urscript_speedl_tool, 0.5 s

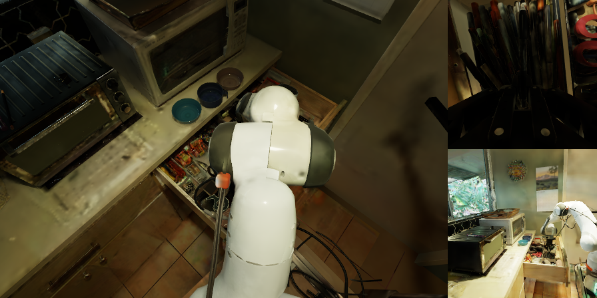R 149 936 519, -18 98 -13, -59 0 81, 14. Camera 1027, -1 87 49, 100 1 0

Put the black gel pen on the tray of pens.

speedl(in_tool([0.001, 0.001, 0.000, -0.01, 0.00, 0.00]), a=5)
rq_move(255)
